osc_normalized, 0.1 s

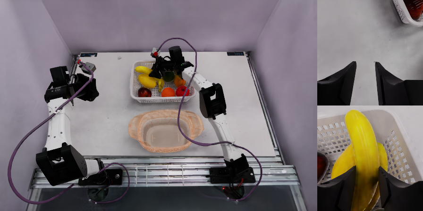R 557 71 87, 22 91 -34, 97 -23 -1, 35. L 339 327 215, 69 -32 -65, -42 -91 1, 35. Camera -172 19 959, 50 1 -86, -1 -100 -2

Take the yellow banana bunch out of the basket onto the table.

[-0.009, -0.008, 0.011, 0.000, 0.000, 0.000, 1.00, 0.000, 0.000, 0.000, 0.000, 0.000, 0.000, 0.18]
